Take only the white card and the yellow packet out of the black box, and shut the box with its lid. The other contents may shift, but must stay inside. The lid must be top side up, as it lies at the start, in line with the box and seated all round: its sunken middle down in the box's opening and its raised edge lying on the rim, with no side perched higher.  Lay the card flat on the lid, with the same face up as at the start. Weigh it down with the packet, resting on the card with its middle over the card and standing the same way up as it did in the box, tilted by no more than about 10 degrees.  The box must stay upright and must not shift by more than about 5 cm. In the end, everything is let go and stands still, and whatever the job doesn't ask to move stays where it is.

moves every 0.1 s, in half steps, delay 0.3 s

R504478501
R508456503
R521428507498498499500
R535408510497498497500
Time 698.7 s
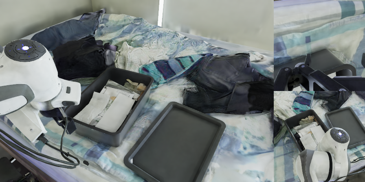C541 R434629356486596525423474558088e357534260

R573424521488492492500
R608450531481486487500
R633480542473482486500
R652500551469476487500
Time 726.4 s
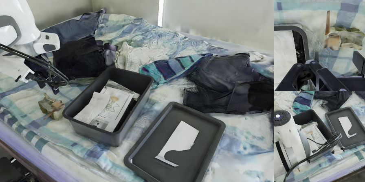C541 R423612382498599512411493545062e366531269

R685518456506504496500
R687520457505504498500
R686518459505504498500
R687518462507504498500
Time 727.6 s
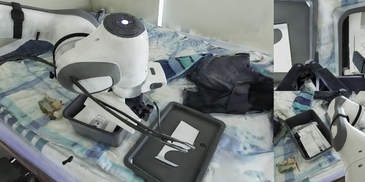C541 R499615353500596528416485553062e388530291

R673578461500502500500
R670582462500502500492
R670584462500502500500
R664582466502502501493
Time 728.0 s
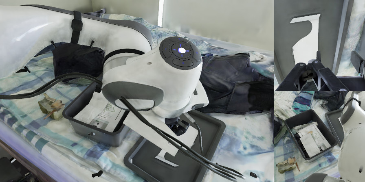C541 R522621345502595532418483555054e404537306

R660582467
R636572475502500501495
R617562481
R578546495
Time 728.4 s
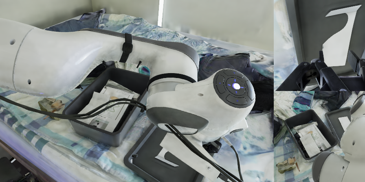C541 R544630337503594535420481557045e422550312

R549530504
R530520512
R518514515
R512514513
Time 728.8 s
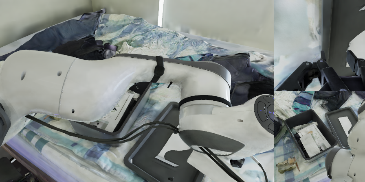C541 R558637333503593536420481557042e435564310

R511514506
R506512502
R504506499
hold
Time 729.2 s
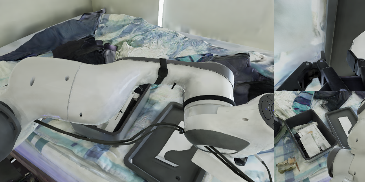C541 R560638334503593535419481556042e438568310

hold
R497496501
R496498501
R496500501
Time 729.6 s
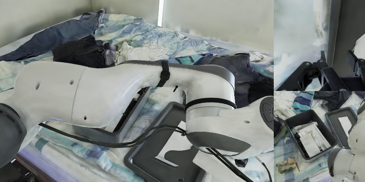C541 R562640334503594535420481557042e439569309

R496500501
R496500501
R496500501
R496500499
R496500499
R499516502
R504532506
R506542508501500503500
R509546510
R512542508
R512536508
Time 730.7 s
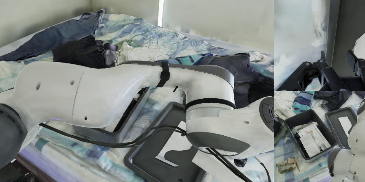C541 R561641335502593536420480557042e439570310

R514530509
R514528509
R513522505
R512516502
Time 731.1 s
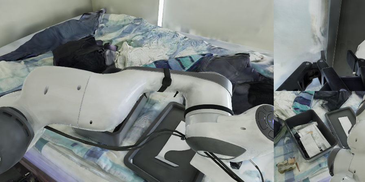C541 R560647337499593536420478556042e440572310

R511512500
R511508500
R511508500
R511508500
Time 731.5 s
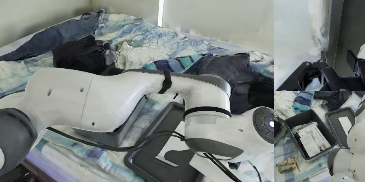C541 R560649338499593536420478556042e441573310

R509508499
R504506499
R502504501
hold
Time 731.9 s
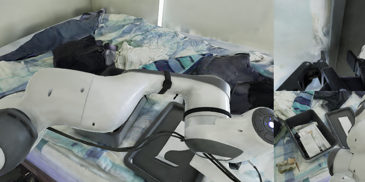C541 R561649338501593536421479557042e441573310

hold
hold
hold
hold
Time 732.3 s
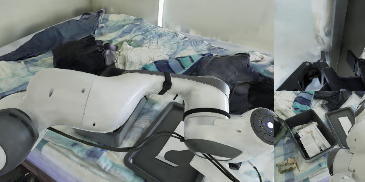C541 R562650338502593536421479557042e441573311

R499500497500500500460
R501500498500500500460
R498500499500500500461
R498500499500500500471
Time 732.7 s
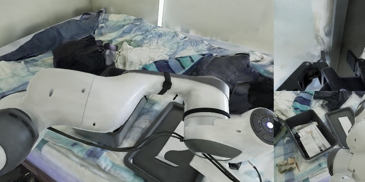C541 R562650338502593536420479557040e441573311

R498500499500500500480
R498500499500500500482
R498500499500500500482
R498500499500500500482
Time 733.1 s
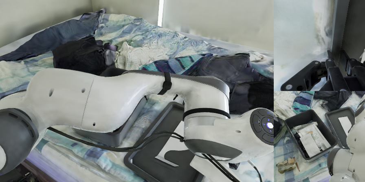C541 R562650338502593536420480557019e441573311

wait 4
R490496482
R480492466501500503490
R471488450
R464486439
R457486436502500505490
R452484439
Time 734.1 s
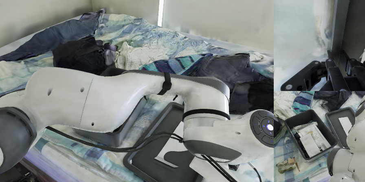C541 R561650336502593536420480557019e440572311

R455484448504500508490
R458480458505500510490
R468478472508500513490
R474474483509498518490
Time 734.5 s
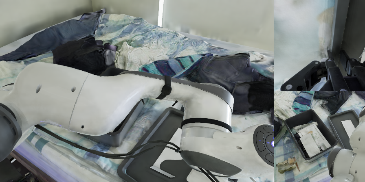C541 R557649327501593537421478557019e438567309

R483472488510498518490
R491468495510498518490
R501466496510500518490
R508468496510500518490
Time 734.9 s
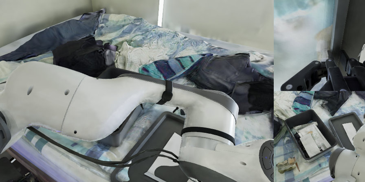C541 R552649322495592539422472556018e437565306

R510468495510502520490
R512468496510504520490
R510454491507504517490
R505442487506504513490
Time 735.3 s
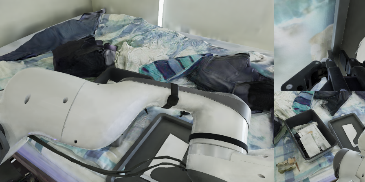C541 R549646321487589544424463553017e439566303

R498420480503504510490
R491402476504504508490
R485390471502504507490
R478382467502504507490
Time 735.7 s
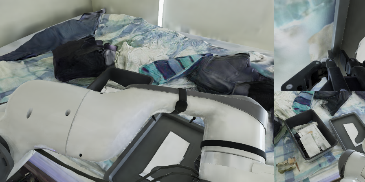C541 R549642319482587547426457552017e442570299

R476388466500504506490
R476398466498504506490
R481430474495504507490
R487456483495504507490
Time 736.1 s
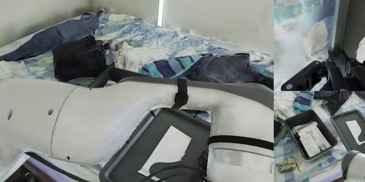C541 R547629315481585549426455550017e441568295

R491476488495504507490
R493484491495504507490
R493484491495504507490
R493484491495504507490
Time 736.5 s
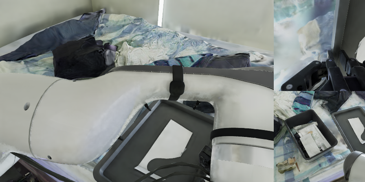C541 R545621313482585550426455550017e439565293

R496484492496502505490
R500486494
R501492496
R503500497
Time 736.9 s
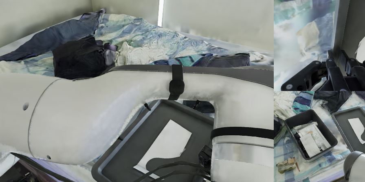C541 R544620312480585549428454551017e439565293

R504506501
R504508501
R502506501
R502504501
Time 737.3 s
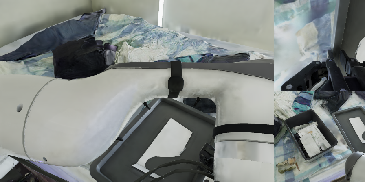C541 R544618312480585549428454552017e440565292

hold
hold
hold
hold
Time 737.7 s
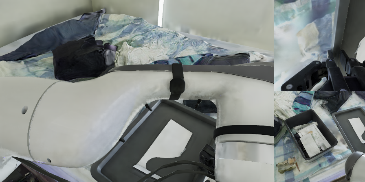C541 R544619312480585548428454552017e440566292

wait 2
R490500516
R481500531
R464500560500496500490
R449502584
R435502602498494499490
R423502611501494498490
R416502613501494498490
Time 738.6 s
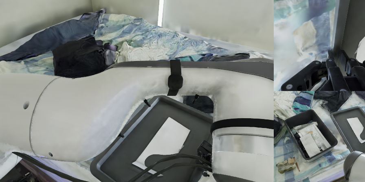C541 R543619316479585548428453551017e439565294

R411502611503496499490
R407504607502496501490
R408506606502496501490
R408506606502496501490
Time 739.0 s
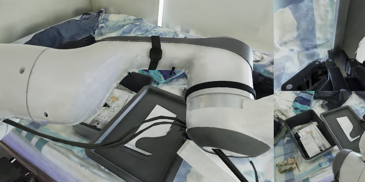C541 R536619333477586546425454547017e432557302

R411508604503496499490
R411508604503496499490
R411508602501496498490
R411508602501494498490
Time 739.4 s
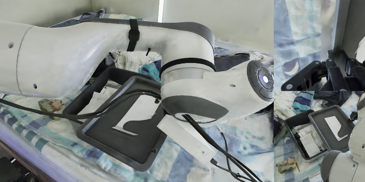C541 R526620351474586545423454544017e424551308

R414506601
R418506594501496498490
R423508587501496498490
R434508568
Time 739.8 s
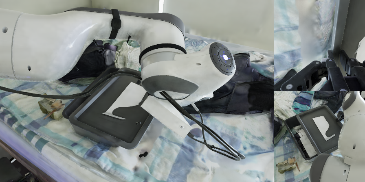C541 R515620369472585544421453540017e418547312

R444508552499498497490
R462506525
R475504506
R483502494
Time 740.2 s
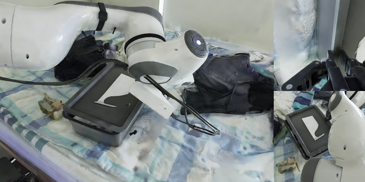C541 R506621384470585544420453537017e414545315

R484502490
R484502490
R484504492
R485506495
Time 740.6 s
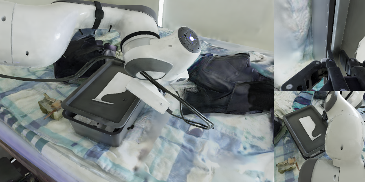C541 R504621387470585543420453537017e413544316

R489508496
R494508498
R500506500
R504502501
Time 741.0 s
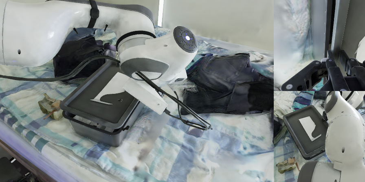C541 R503621386472586543419454537017e411543314

R504500501
R504500501
R504500501
R504500501
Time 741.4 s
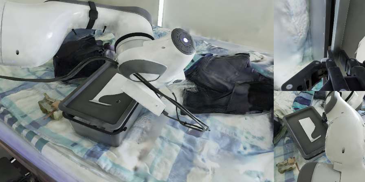C541 R502622386471586543420454538017e410542314

R504498501
R504500501
R504500501
R504500501
R504508501
R504516499499498497490
R504520499
R502524501
R500528500
R501528498499498497490
R499530497
R499530497
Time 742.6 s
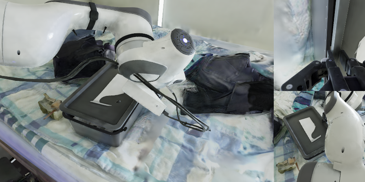C541 R502623386472586543419455538017e410542314

R497526497
R497520497
R497514497
R498512499
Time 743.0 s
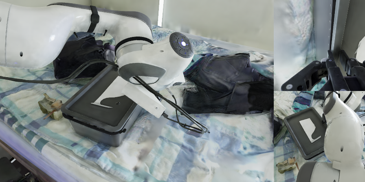C541 R502625386473586542420456539017e410543315

R498510499
R498510499
R498506499
R498504499
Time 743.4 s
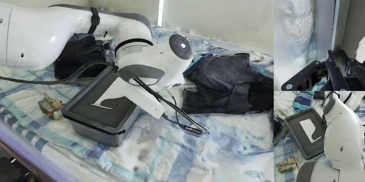C541 R502626386473587542419456539017e410543315

hold
hold
hold
hold
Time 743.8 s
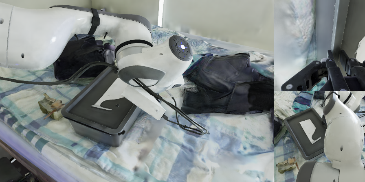C541 R502627386473587542419456538017e410543315

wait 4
R499500502503500499519
R499500502503500499519
R499500502502500501519
R499496502502502501511
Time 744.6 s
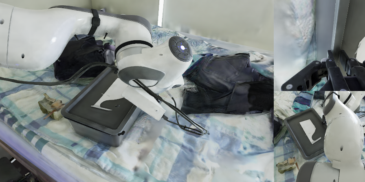C541 R502628386473587542419456538017e410543315

R501494503
R500494500
R500496500
R501496498
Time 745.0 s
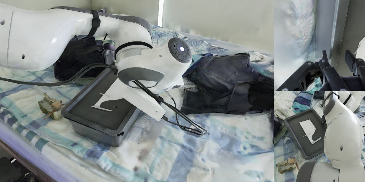C541 R502628386473586542418456537036e410543315

R501496498
hold
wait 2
R503484491
R508466484
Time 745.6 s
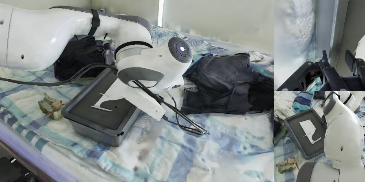C541 R502628386473586543418456537036e410543315

R512444479
R512426477
R491414484493498502500
R469412491489498500500
R422444498482498496504
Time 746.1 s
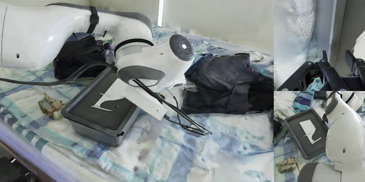C541 R503623384474586544418456537036e409542313

R383478502477500492500
R349506502476500490507
R332522501477502488500
R326526494477502488507
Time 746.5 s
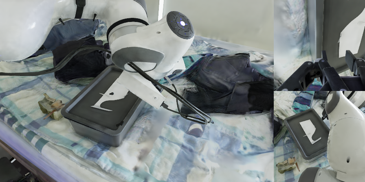C541 R499611384475587542418458538039e404538310

R326526488477504486500
R332524484478504484506
R336522485478504484500
R340520484480504485507
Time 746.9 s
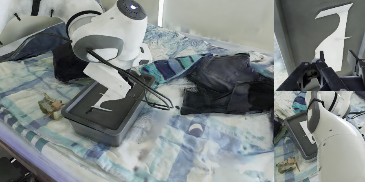C541 R476613387479592532416466542046e389531302

R344520486481504483500
R350520488481504483506
R353520489479504482500
R365516491481504483505
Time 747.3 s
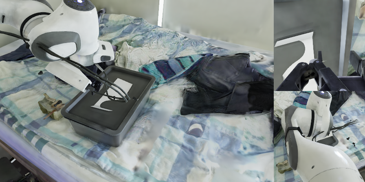C541 R450617388484596522414476546053e376528290

R377514493483504483500
R407510493486504485500
R431508493489504488500
R467502493493504491500
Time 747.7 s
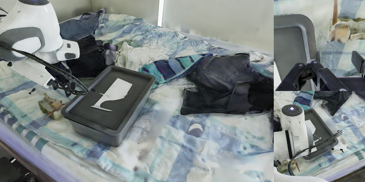C541 R425620388491599512413486548059e366528282

R494498494496502492500
R508496494498502495500
R511496498
R513496498
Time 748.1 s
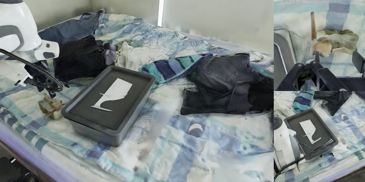C541 R413622388495600508413492549060e362529278

R513496500
R510494501
R508494503
R505494504
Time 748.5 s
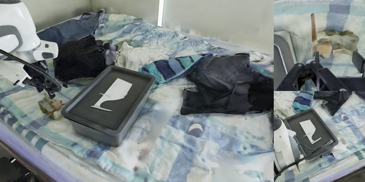C541 R413622387496600507414493550060e362529277

R502496505
R501496504
R499498504
hold
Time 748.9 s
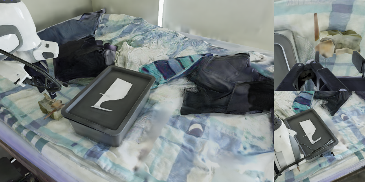C541 R414621387497600507414494550060e362529277

hold
hold
hold
R499524502497500501500
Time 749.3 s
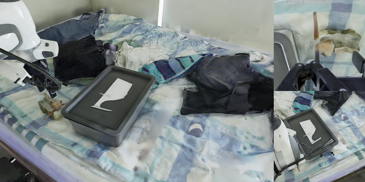C541 R414621387497600507414494550060e362529277

R499548504496498501500
R501566504
R500578506
R499576504
R497570501
R496558501
R496550499
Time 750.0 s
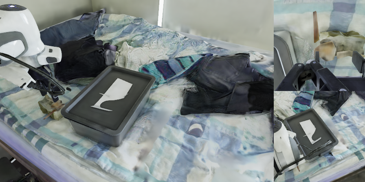C541 R414628388496600505414494550060e364529281

R496536499
R497522497
R497514497
R497510497
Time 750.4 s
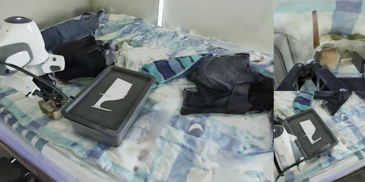C541 R414636389496600505413494550060e366528284

R497508497
R495508496
R495508496
R497504497
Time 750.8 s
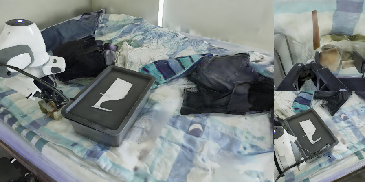C541 R414638389496600505413494550060e367528285

hold
R501498496
R503496497
R501496496
